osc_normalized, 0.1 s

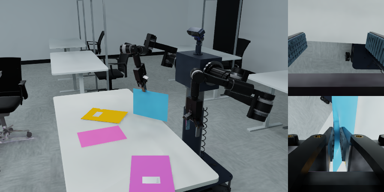R 404 -149 256, -31 -21 -93, 76 53 -37, 8. L 374 444 173, 0 2 -100, 0 -100 -2, 84. Base. Head 0 36. Camera 1144 1492 860, -39 -86 -34, -91 41 0

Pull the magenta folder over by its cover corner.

[0.000, 0.000, 0.000, 0.000, 0.000, 0.000, 0.87, 0.000, 0.000, 0.000, 0.000, 0.000, 0.000, -1.00, 0.007, 0.031, -0.016, 0.000, 0.000]
